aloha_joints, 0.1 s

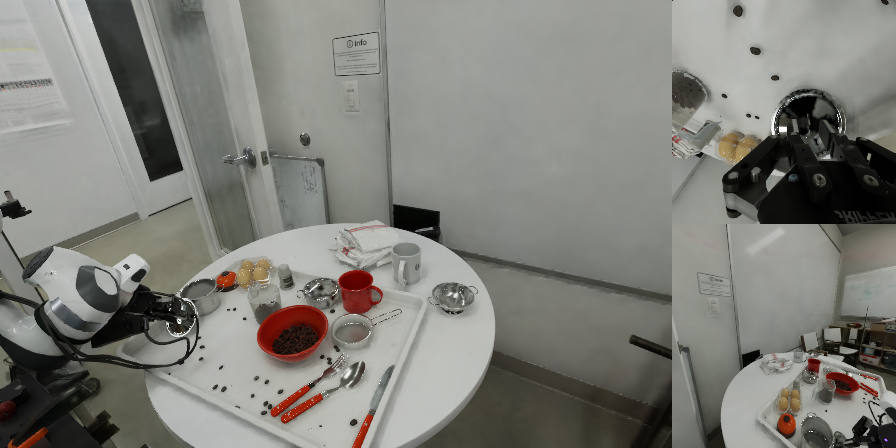R joints 76 64 -36 -136 -3 212 33, 465 256 54, 56 1 -83, -46 84 -30, 28. Camera 137 -514 610, 73 52 -44, 53 -84 -11
[1.321, 1.122, -0.621, -2.365, -0.048, 3.708, 0.571, 0.33]

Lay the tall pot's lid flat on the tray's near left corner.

[1.330, 1.120, -0.625, -2.368, -0.045, 3.705, 0.571, 0.33]
